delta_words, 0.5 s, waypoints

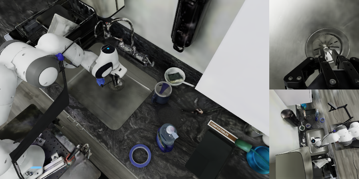R -147 1077 621, 0 100 0, -17 0 98, 25. Camera 955, -2 88 47, 100 2 0

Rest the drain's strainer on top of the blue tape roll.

R left 1 down 28 away 2 tipaway 0 close 1
